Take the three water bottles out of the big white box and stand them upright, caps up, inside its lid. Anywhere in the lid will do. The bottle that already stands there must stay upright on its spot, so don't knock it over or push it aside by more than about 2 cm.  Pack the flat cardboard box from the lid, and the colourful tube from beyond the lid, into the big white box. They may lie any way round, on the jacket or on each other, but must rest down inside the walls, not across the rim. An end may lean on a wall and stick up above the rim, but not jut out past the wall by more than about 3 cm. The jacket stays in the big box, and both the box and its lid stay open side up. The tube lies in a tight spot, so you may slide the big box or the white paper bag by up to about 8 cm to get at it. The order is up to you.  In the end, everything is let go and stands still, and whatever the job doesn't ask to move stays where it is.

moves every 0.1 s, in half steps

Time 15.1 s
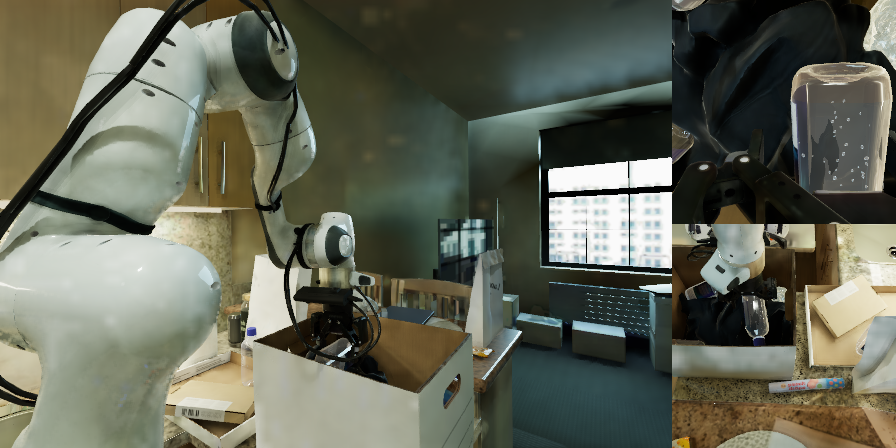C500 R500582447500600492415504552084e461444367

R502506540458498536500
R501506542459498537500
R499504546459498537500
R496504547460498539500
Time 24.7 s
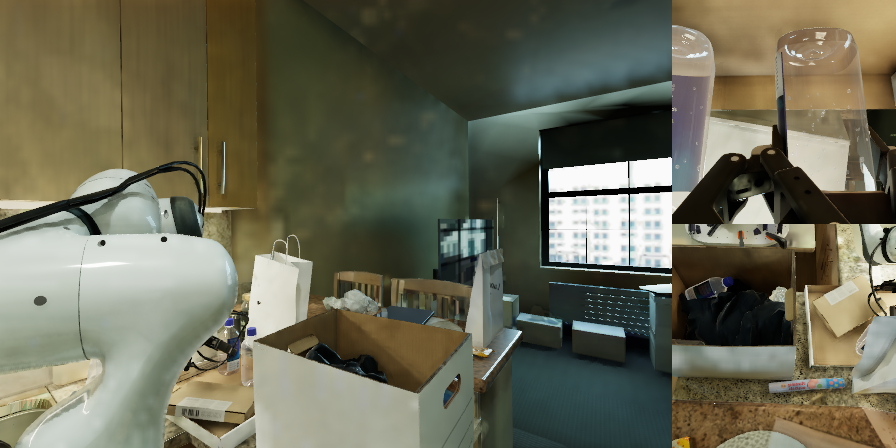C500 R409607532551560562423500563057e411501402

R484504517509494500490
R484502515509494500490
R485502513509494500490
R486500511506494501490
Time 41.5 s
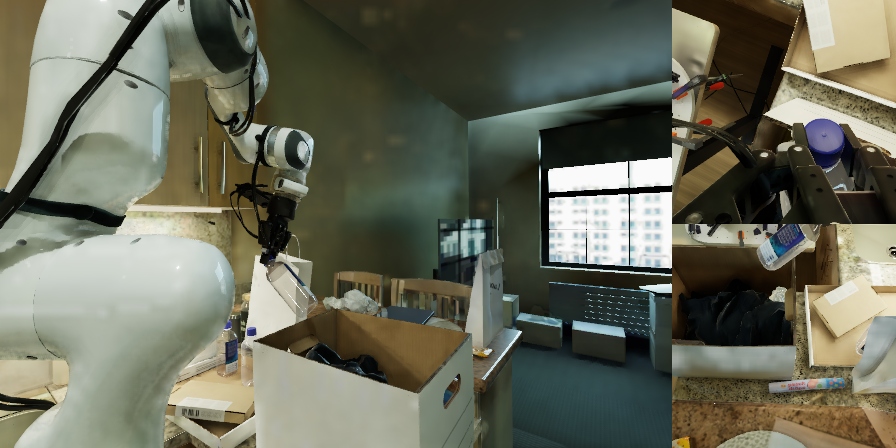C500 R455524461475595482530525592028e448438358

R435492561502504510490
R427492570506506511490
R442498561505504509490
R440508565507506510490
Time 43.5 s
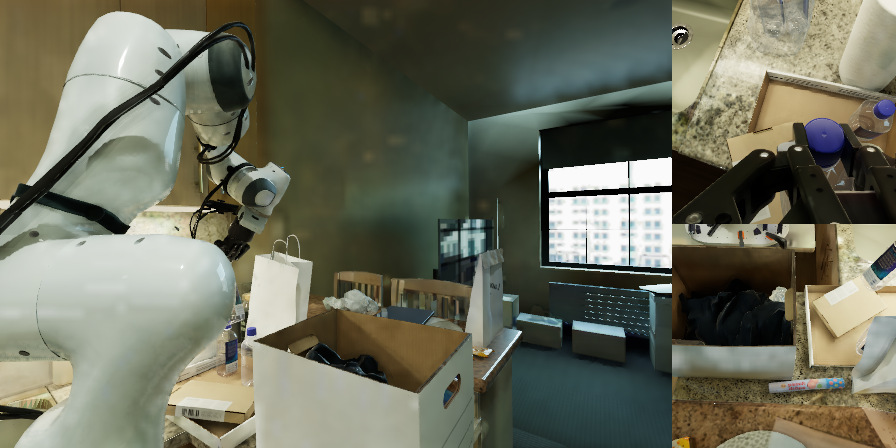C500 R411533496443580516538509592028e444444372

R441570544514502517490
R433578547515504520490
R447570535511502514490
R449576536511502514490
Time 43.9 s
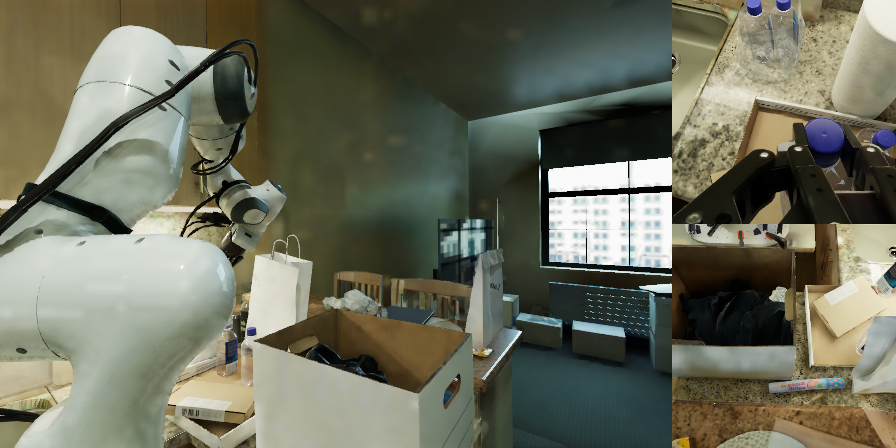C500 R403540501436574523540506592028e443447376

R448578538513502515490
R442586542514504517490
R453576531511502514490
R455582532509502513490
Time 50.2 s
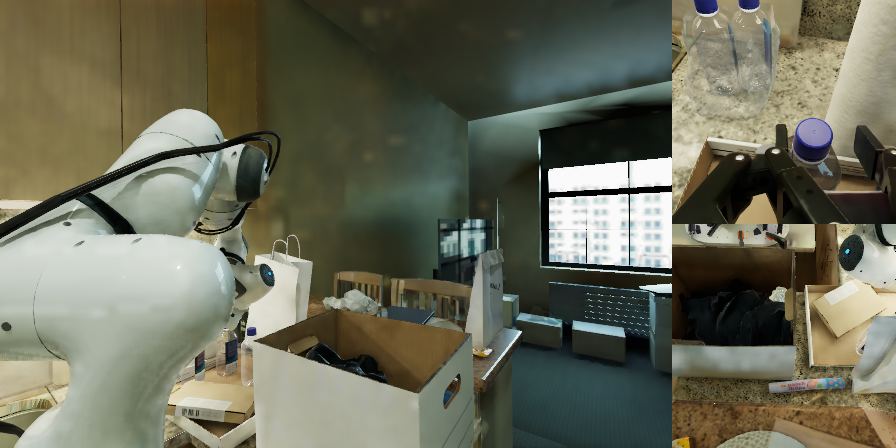C500 R388579514426553540547499588053e443471398

R607406434496494485500
R619406420493486481500
R610424416492482479500
R598440419492482479500
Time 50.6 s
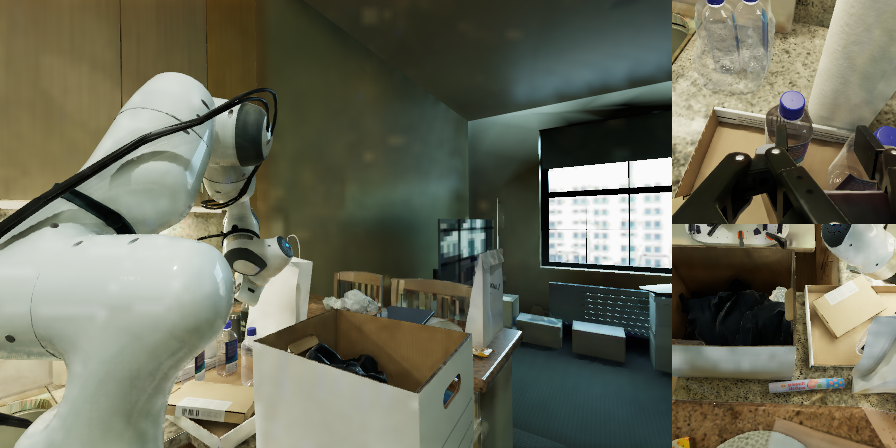C500 R405566508430561537544495590053e446458389

R585456424491482481500
R556476440493484486500
R556480444491484485500
R562482445492482483500
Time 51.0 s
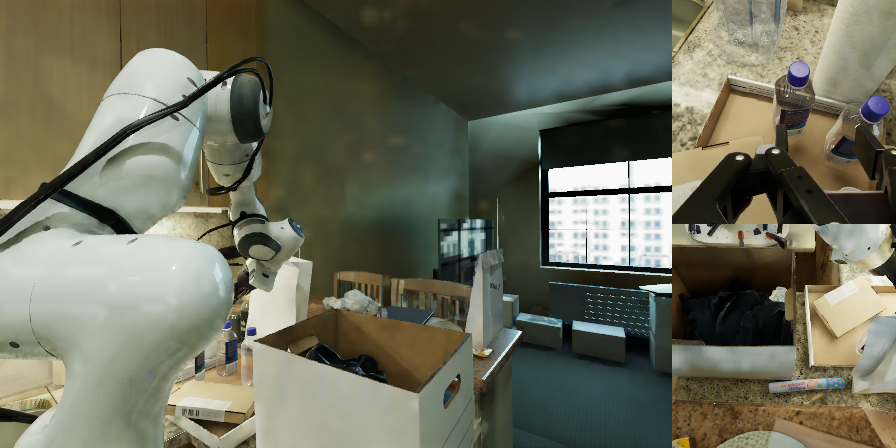C500 R415560501433567532538494592053e448452382

R575478442492482479500
R559480452494484484500
R562478451494484484500
R565480448493484481500
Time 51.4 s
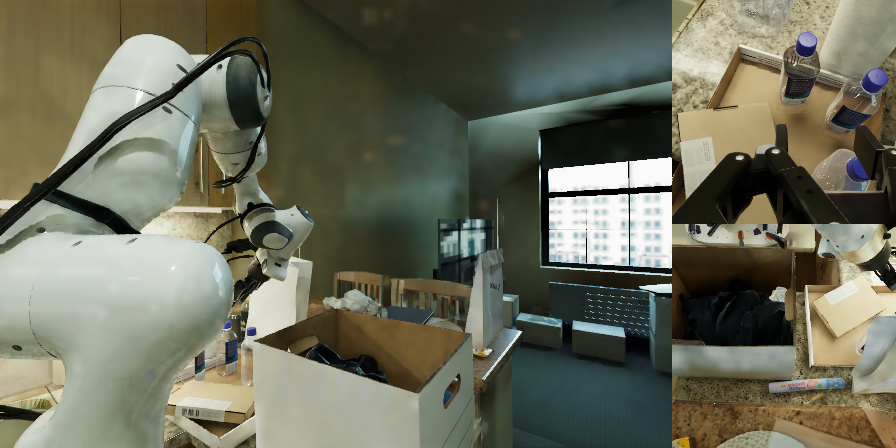C500 R424557497437573527533493594053e448449378

R576480442492482479500
R561484453494486484500
R563484452494484484506
R568486447493484481506
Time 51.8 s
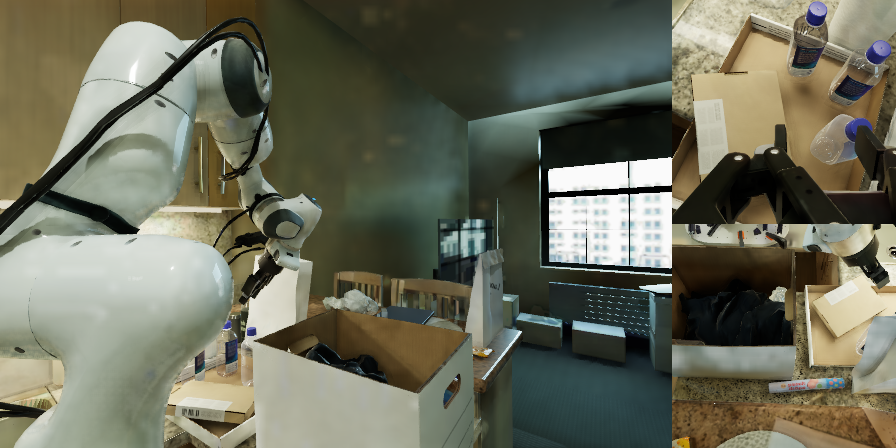C500 R436554491444580522526493596056e449446374

R578486443492482479500
R561488453492486483500
R563488452492486483500
R569492450493484481500
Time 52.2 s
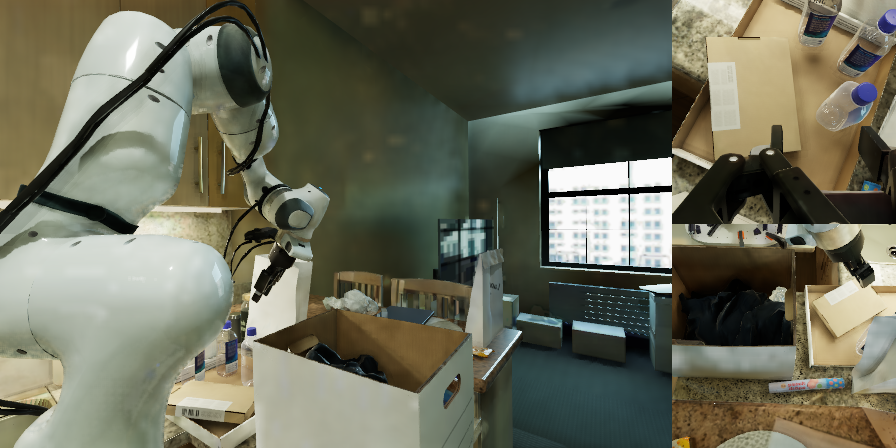C500 R446551485450585517521493598059e450444370

R580492444493484477500
R564494454495486482500
R566496451495486482506
R570498448494484480506
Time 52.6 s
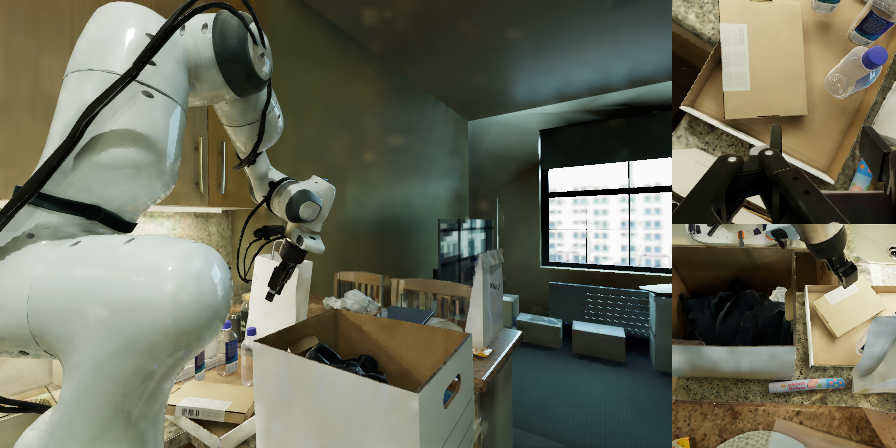C500 R456550480458590513516493598062e451442367

R581500442495482478505
R563500454495484482500
R565502453495484482500
R571506449496482480500
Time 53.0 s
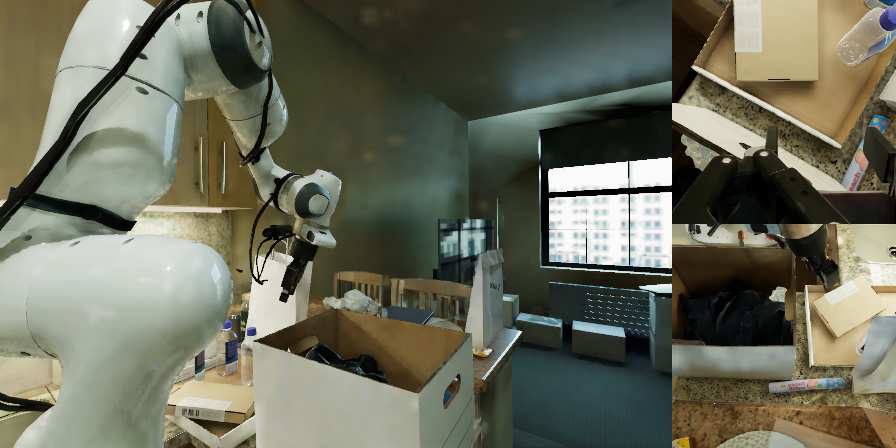C500 R466550474466593510513494599065e452441364

R582510445495480476500
R567508453497482481500
R569512454497482481506
R573516454498480479506
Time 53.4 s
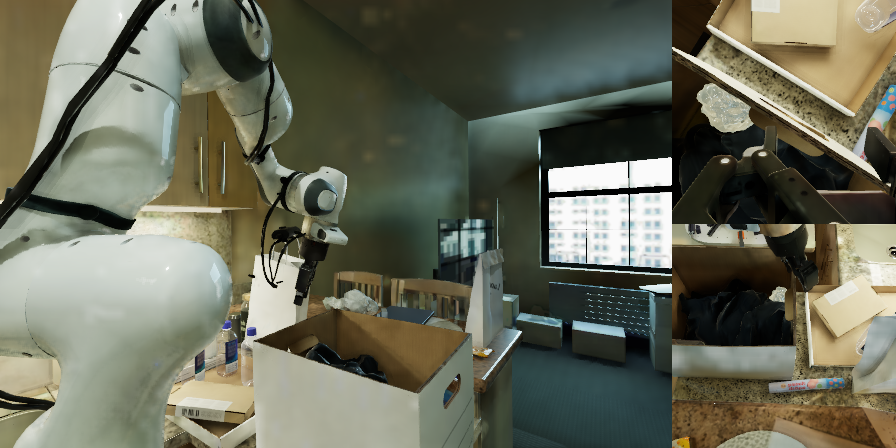C500 R475551469473596507509496599066e452440362

R585520453500480476505
R568518465501482478500
R569522463501482478500
R573524460502480477500
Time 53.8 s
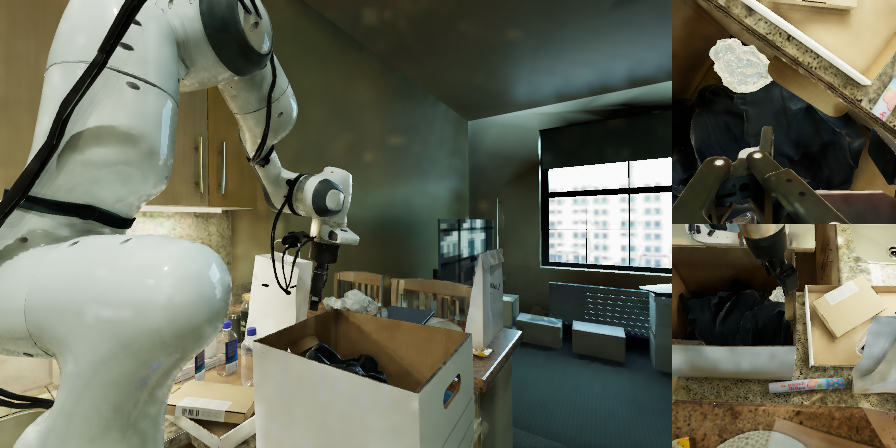C500 R486553463481598504505497600071e453439360

R581530456501478474500
R567524464501482478500
R567526464501482478506
R569530463502480477506
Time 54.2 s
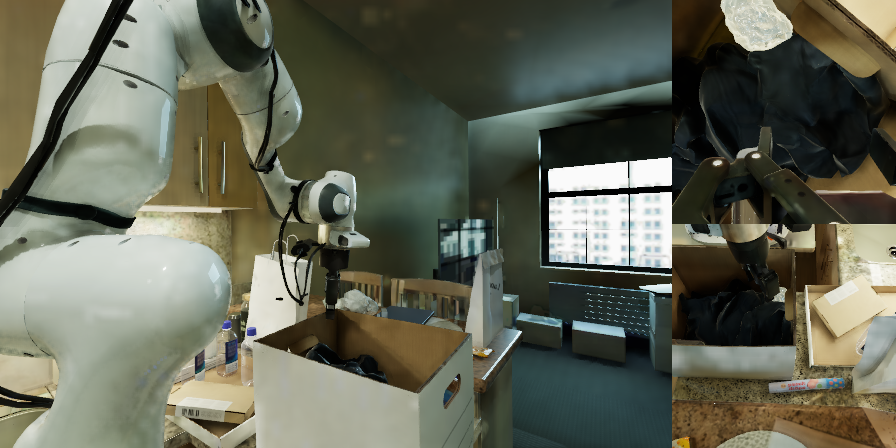C500 R497557457492600503501497600075e454439359

R580536459501478474505
R564528465500480480500
R564532465500480480500
R568534465501480478500
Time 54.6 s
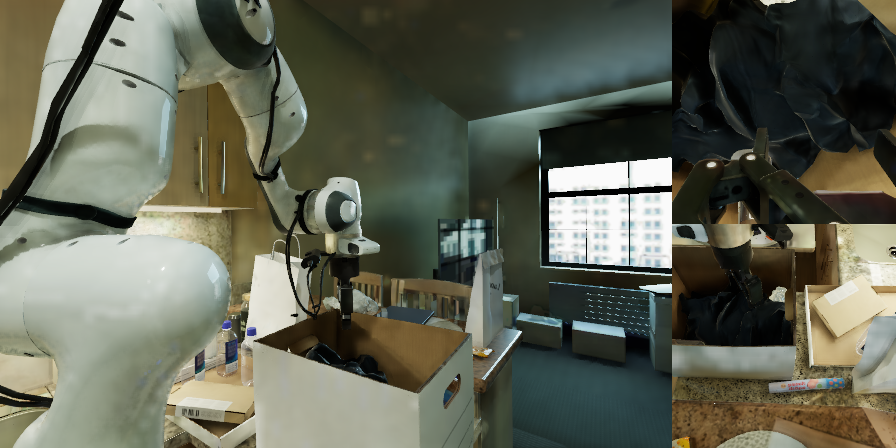C500 R505561452501600503498497600078e455438358

R576542462501478474500
R562534469500480480500
R562540471500482480500
R567544473499480478500
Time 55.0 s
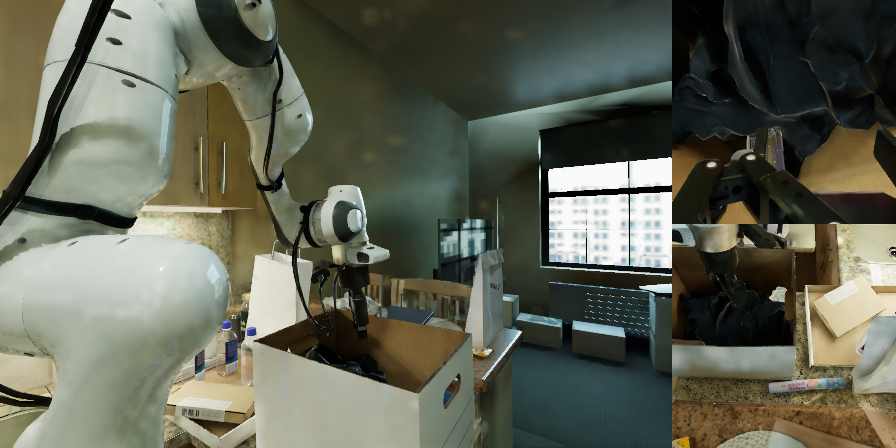C500 R515567445511599503493497600078e456439358

R578554469498480475500
R562546475498482479500
R563552478498484479500
R564554480498486479500
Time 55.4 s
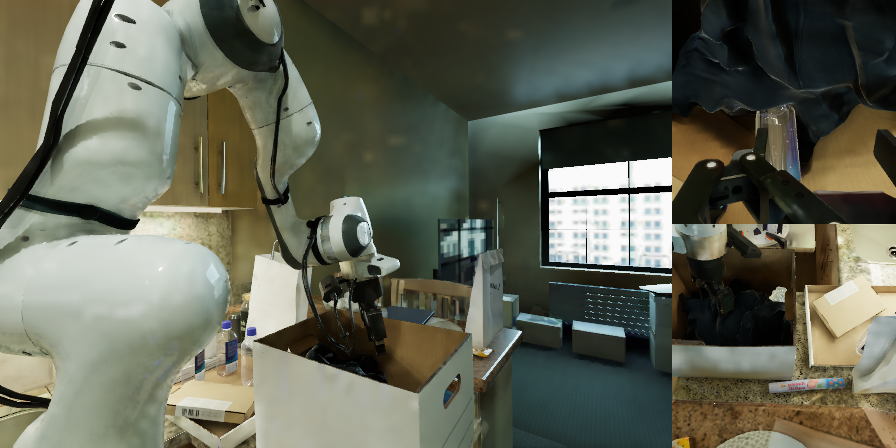C500 R524573440520598504488498599078e458440360

R572562477497486477500
R558552484497488481500
R559558487497488483500
R559562491498488484500
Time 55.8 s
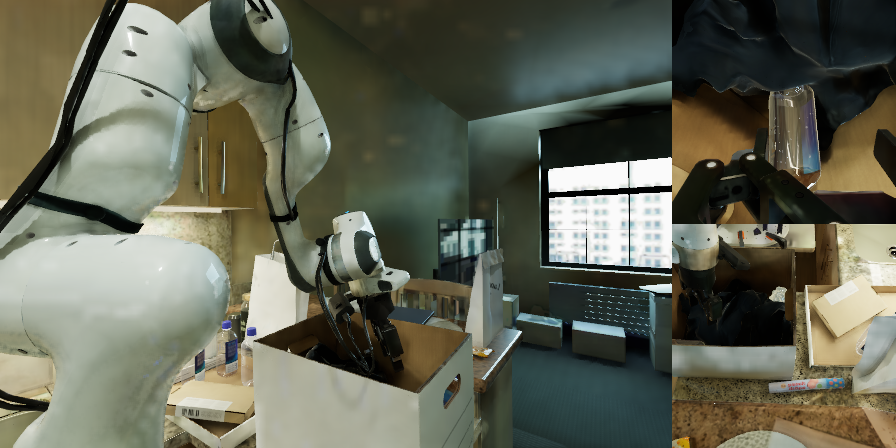C500 R533580436529596504487500599078e461443365

R565566492497488483500
R554560496498488486500
R548558502497490488500
R541552512498490490500
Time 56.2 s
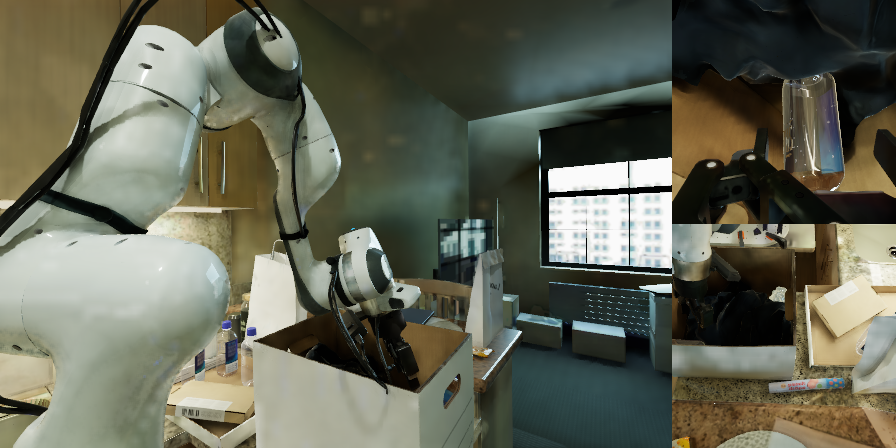C500 R540587432533594504486501599078e463447371

R538546517497490492500
R536542518497490492500
R533538519496490494500
R529534518496490494500
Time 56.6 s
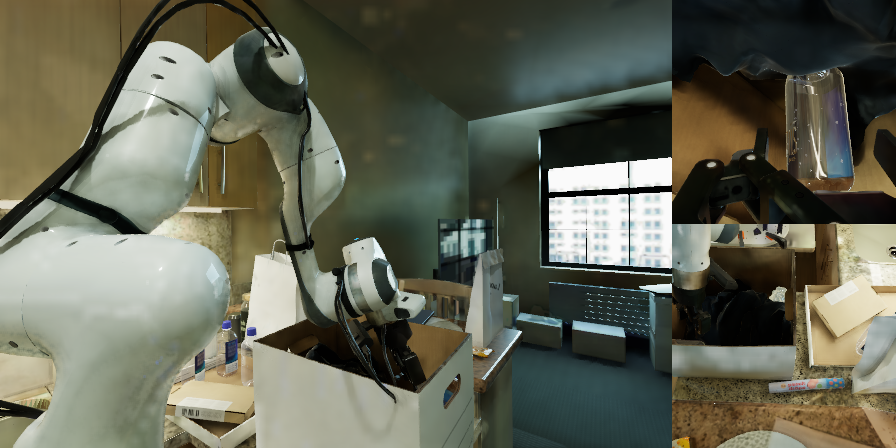C500 R544592432535593504486502599078e465450375

R526532516498490495500
R524530515498492495500
R525530513497492497500
R525530513497492497500
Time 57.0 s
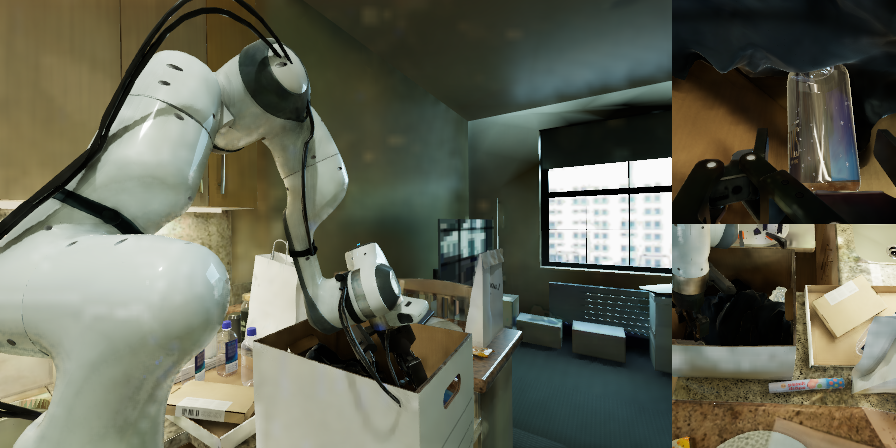C500 R546594432537593503486502599078e466452378

R519524515497490497500
R516520514499490497500
R513518515499490497500
R511516514499490497500
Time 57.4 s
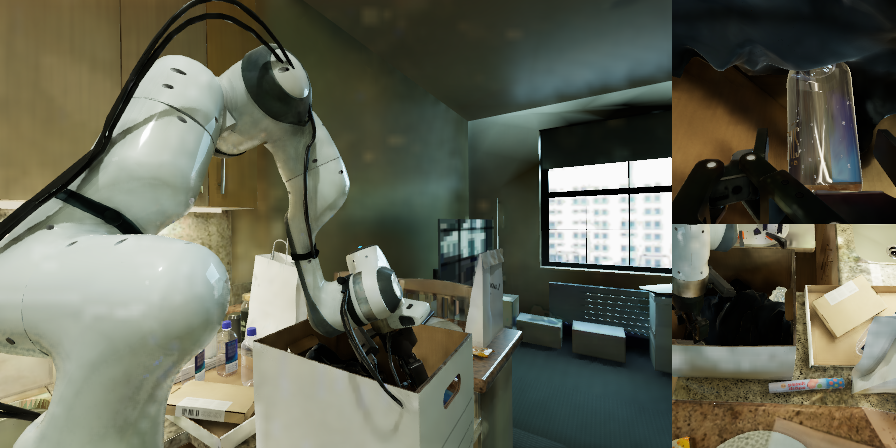C500 R547595433537593503486502599078e466454379

R509514513499490497500
R509514513498490499500
R508514510498492499500
R506510507
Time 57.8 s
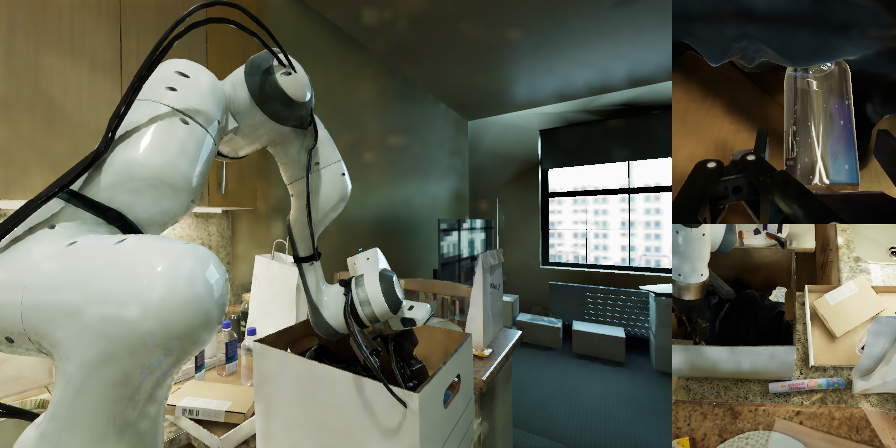C500 R548596433538592504484503599078e467455380

R502506505
R498502504
R497500503
R497498501
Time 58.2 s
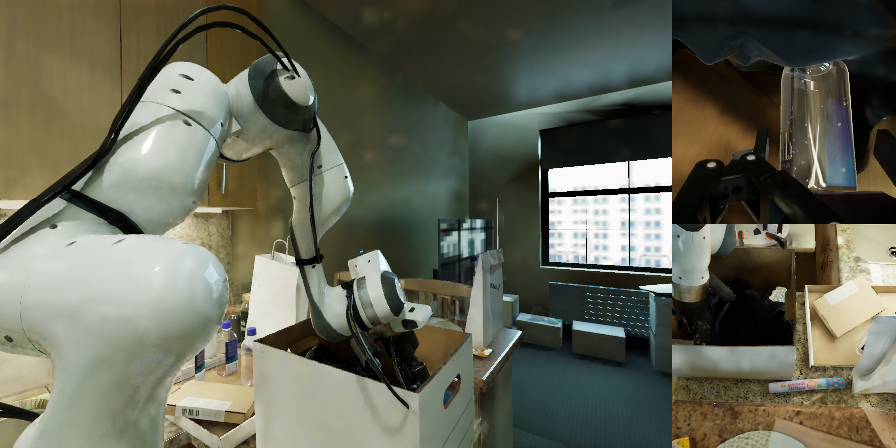C500 R548597434538592504483503598078e468456381

R498498499
R499498497
R499496497
R499496497
R499496497
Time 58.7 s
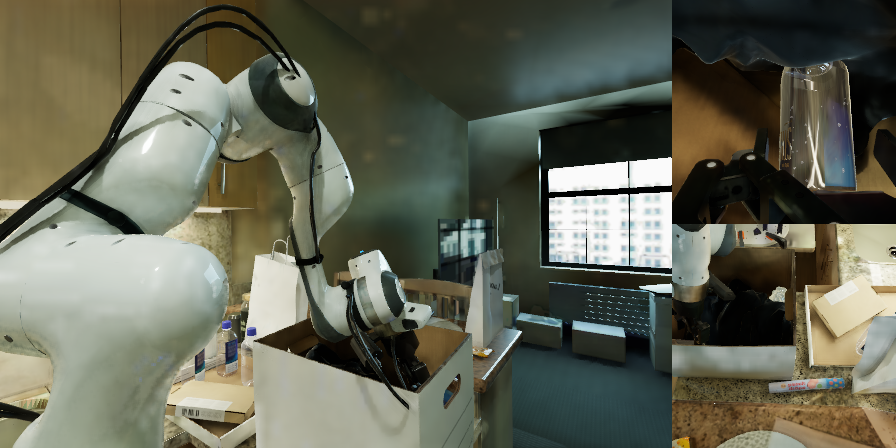C500 R548597434538593504482503598078e468456381

R496496498
R496496498
R496496498
R496498498
R496498498
R496498498
R496498498
R497500497
R497500497
R497500497
R497500497
hold
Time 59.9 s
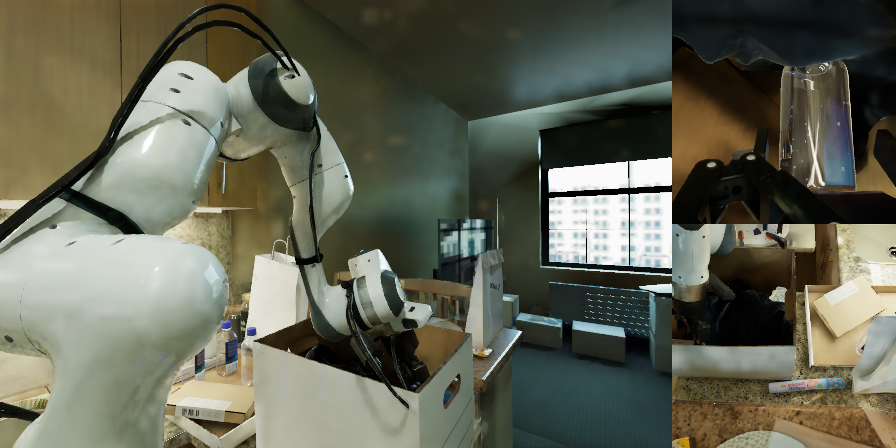C500 R548597434538593504482503598078e468455380

hold
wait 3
R513520506500504500500
R523538508499506502500
R528546511499506502500
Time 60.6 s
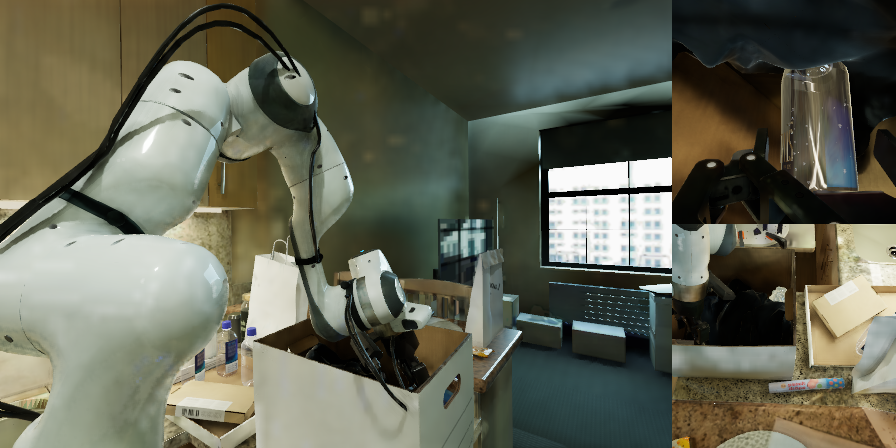C500 R548598434537593504484502599078e468456381

R536554512
R541554512
R540550514
R535544514
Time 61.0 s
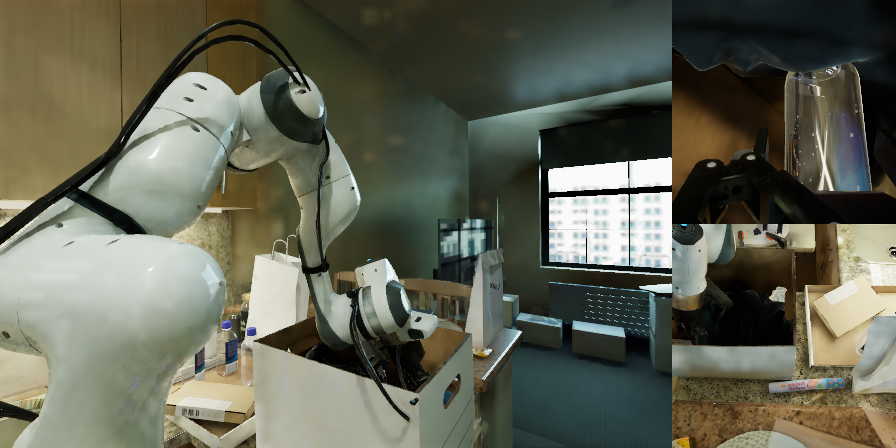C500 R551603434536593502485503599078e471460383

R532538517
R529536518
R526532516
R524530515
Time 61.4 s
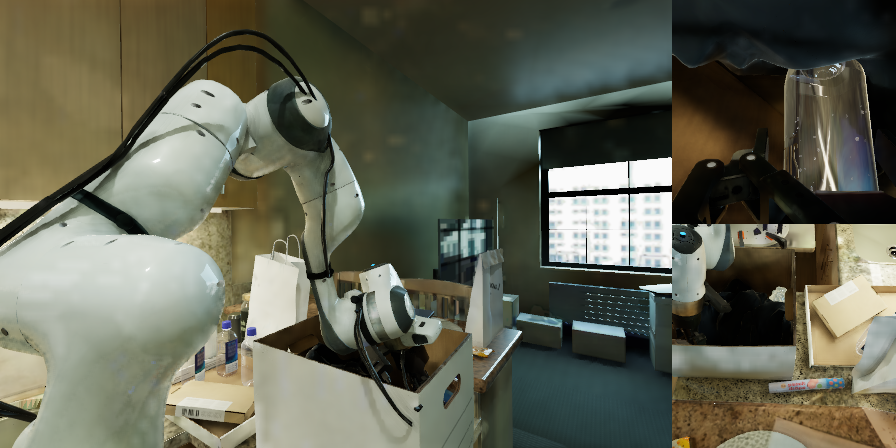C500 R553606434536593502486504599078e473462385

R523528513
R520526514
R518524513
R518522513
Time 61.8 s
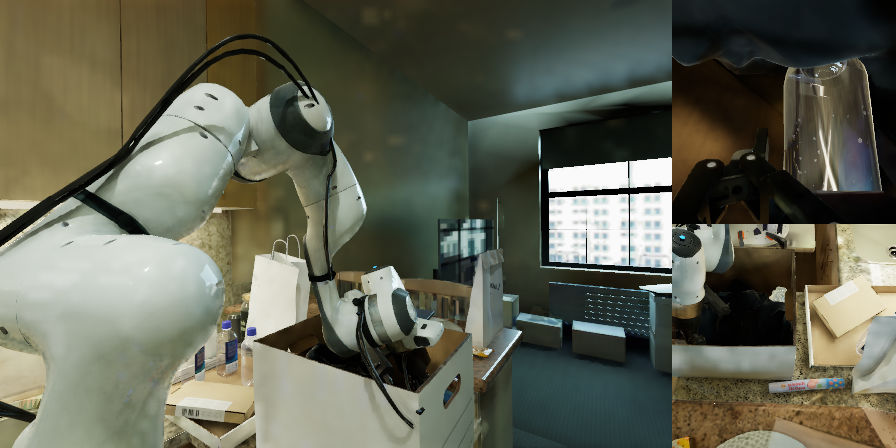C500 R554607434536593502486504599078e474463385

R517520512
R517520512
R514520513
R514520513503500499460
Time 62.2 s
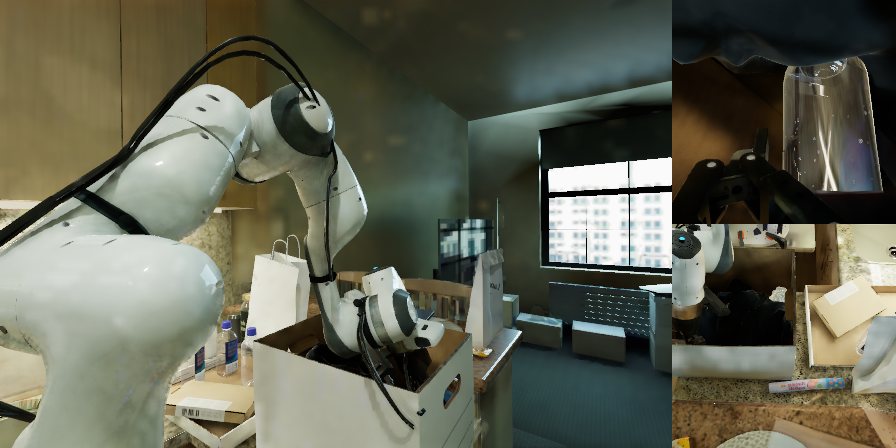C500 R555608435536593502486504599076e474464386

R513518510503500499460
R509514509501500498460
R506510501501500498460
R503506497498500499460
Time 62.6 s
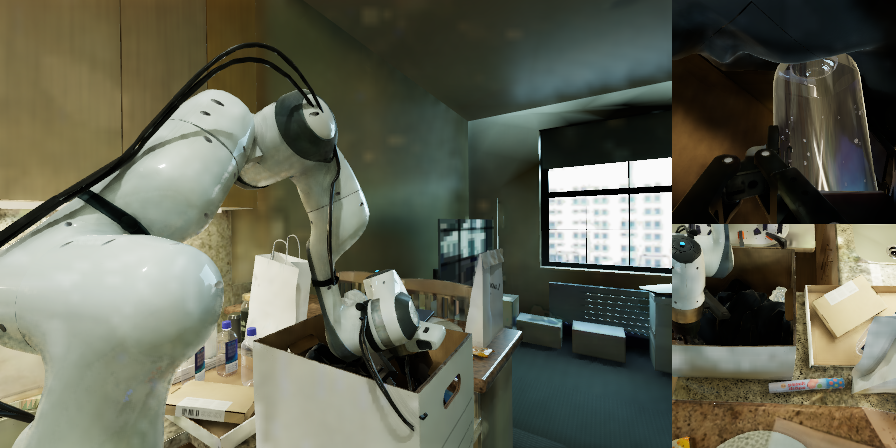C500 R556609436537593503485503599063e475466387

R503506497498500499460
R502506496498500499460
R502504496
R502504496
R502504496
R502504496
R497474497500508491490
R493446497498516484490
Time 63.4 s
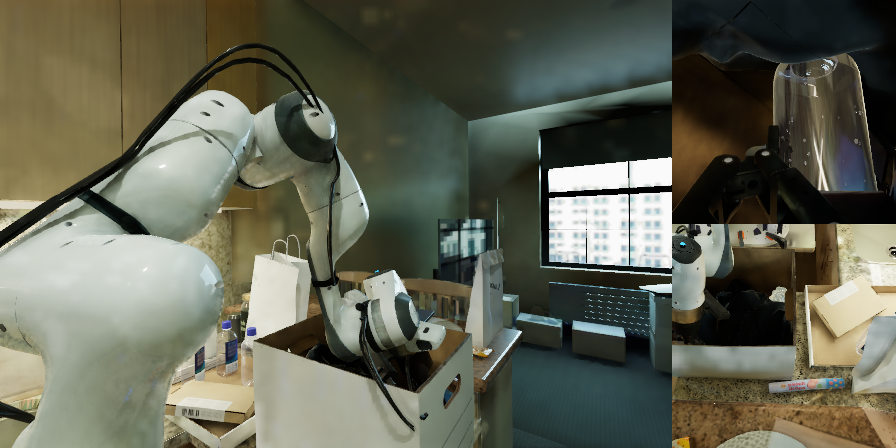C500 R556608436538593503486503599063e474466387

R489418495497524477490
R483398494497528472490
R476388489495532472490
R470386484497534472490
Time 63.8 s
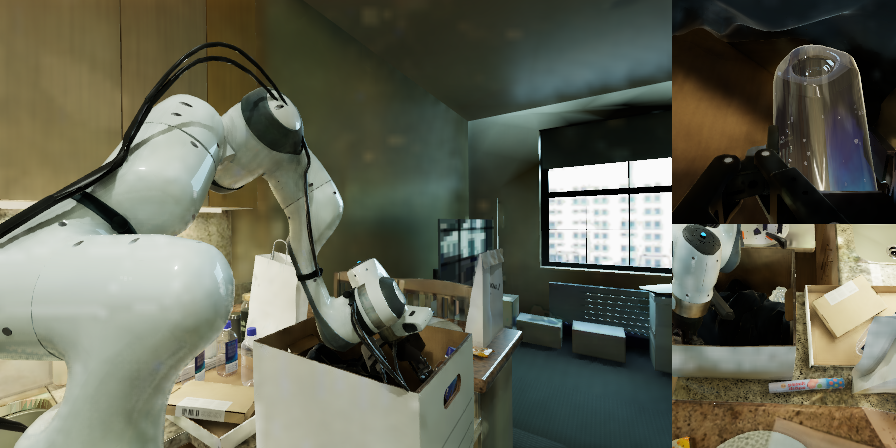C500 R557597438551586497496506600063e460464391

R448372490497524481490
R427360496498514490490
R402358508496504498490
R384362518497498503490
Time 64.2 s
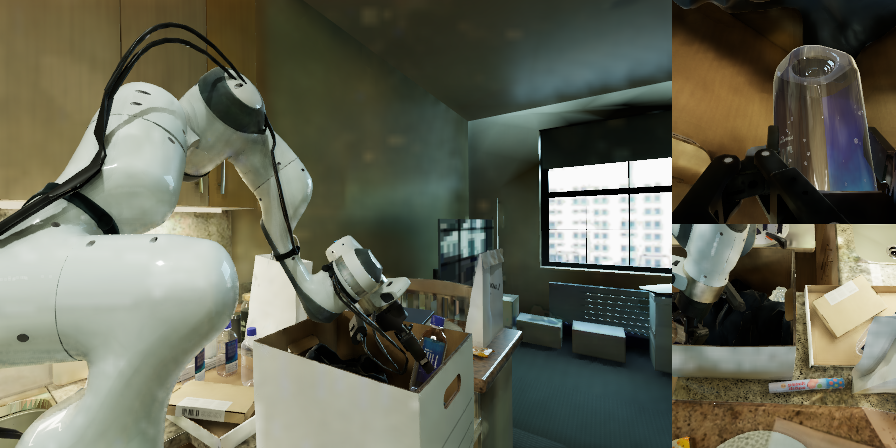C500 R550580442558581493501508600063e446457387

R370374529495494506490
R362388534495494506490
R373408533496494505490
R389424527497494503490
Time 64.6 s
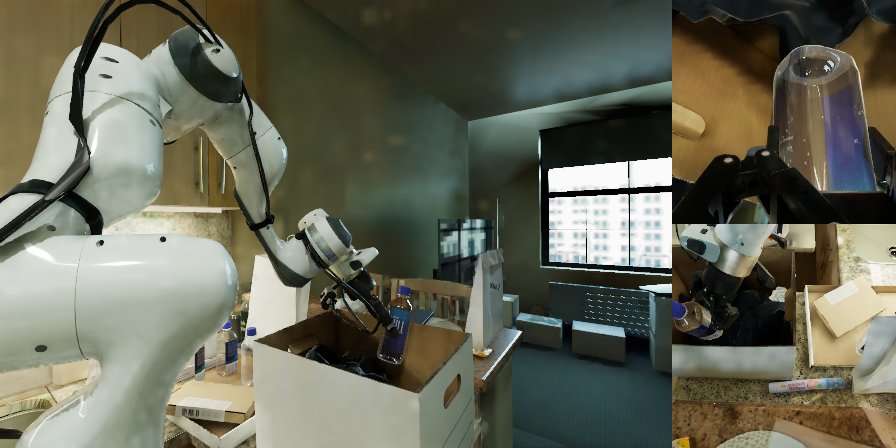C500 R535566450557582494495511599063e439448377

R408432524495496502490
R436446511
R439446514496498498490
R436444520496496498490
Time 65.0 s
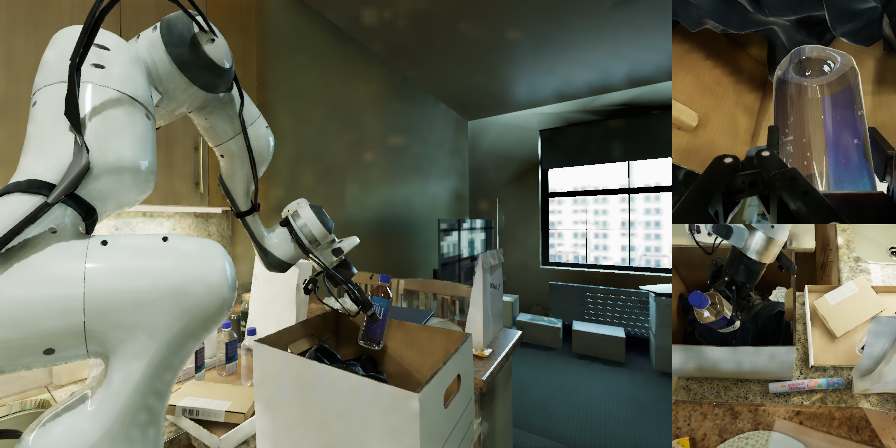C500 R523559457557582495490513599063e437445372

R427440526497496497490
R436446520
R433444522499498497490
R433442522499496497490
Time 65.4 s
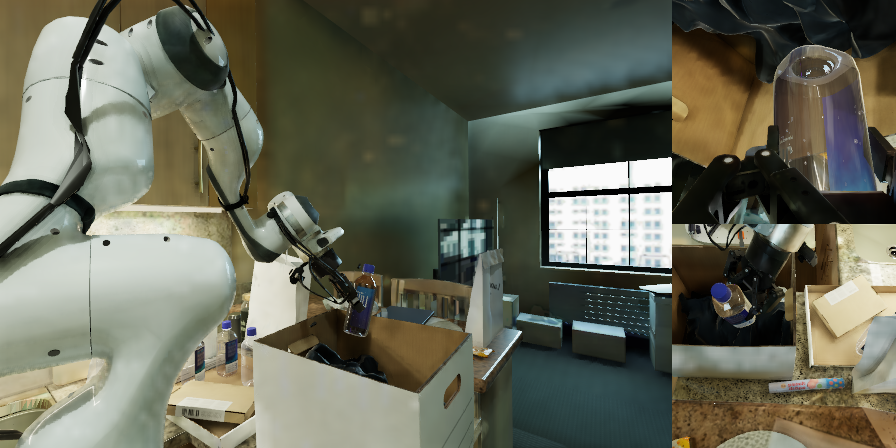C500 R514554463558581496486515598063e435444370

R427436526497496497490
R439442519
R436442520500496496490
R437440522501496494490
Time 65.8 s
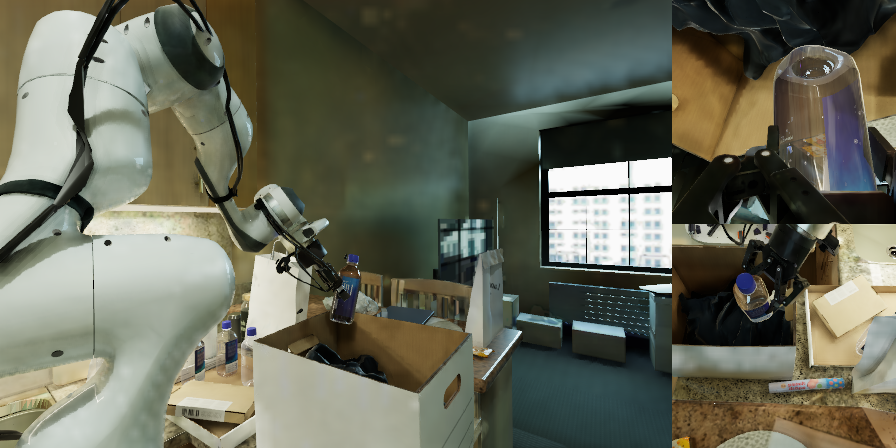C500 R505548469559581498481516597063e434443368

R429438525499494493490
R442444518501498494490
R437448522501496492490
R436450526504494491490
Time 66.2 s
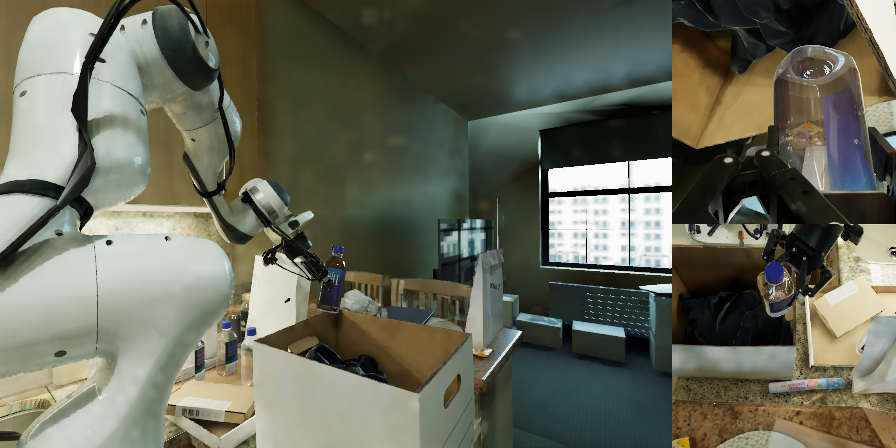C500 R497543474561579500477517596063e432443368

R429450531505492489490
R442456522504496491490
R441476524505494489490
R442494526508492488490
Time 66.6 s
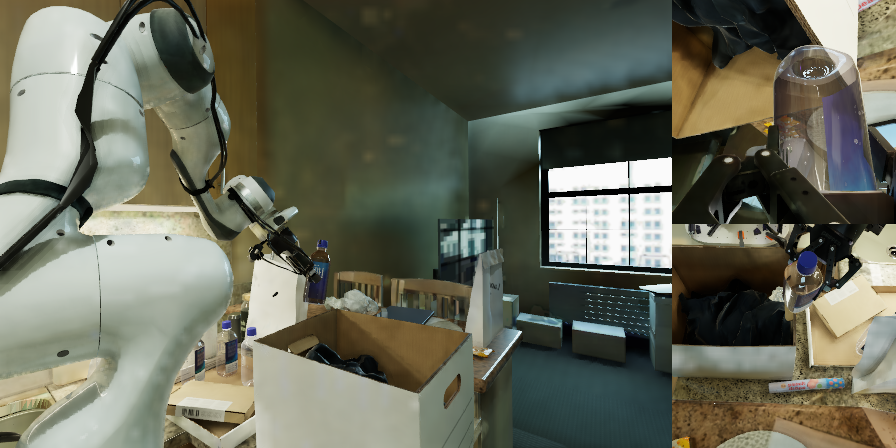C500 R486540481563578506470516594063e430443368

R436508535510490487490
R449508530509492489490
R456526530512492488490
R463542529514490489490
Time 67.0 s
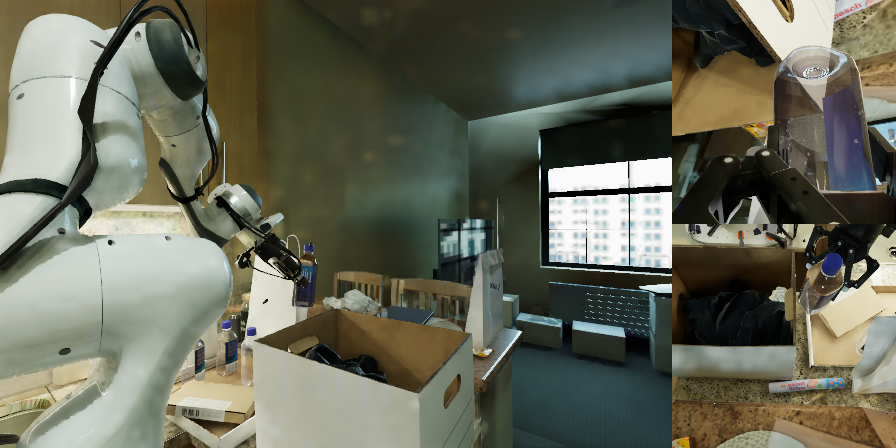C500 R477544486565575512465515593063e426445370

R462558531516488490490
R469550521515490491490
R469558515514492493490
R471562511514492493490
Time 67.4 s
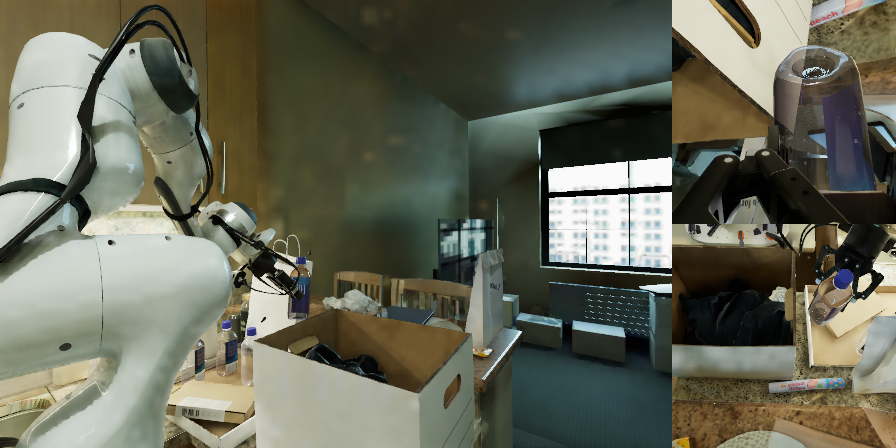C500 R473554490566572520460512591063e421450374

R470570513516490494490
R475556506513492495490
R476560505513492495490
R478564505513492495490
